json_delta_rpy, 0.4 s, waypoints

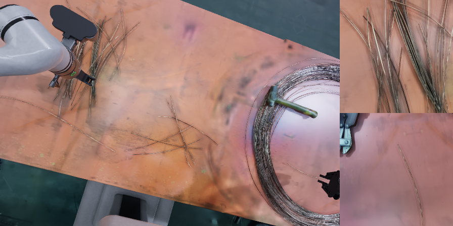R 273 -580 83, 3 -12 -99, -99 9 -5, 13. L 363 273 58, 0 0 -100, -19 -98 0, 1. Camera 295 80 709, 7 -14 -99, 28 -95 15

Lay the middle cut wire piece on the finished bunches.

{"right": {"position": {"x": 0.1, "y": 0.1, "z": 0.0}, "rotation": {"roll": -0.1, "pitch": 0.0, "yaw": 0.0}, "grip": 0.21}, "left": {"position": {"x": 16.1, "y": 57.7, "z": -18.1}, "rotation": {"roll": 0.0, "pitch": 0.0, "yaw": 19.7}, "grip": 0.00}}
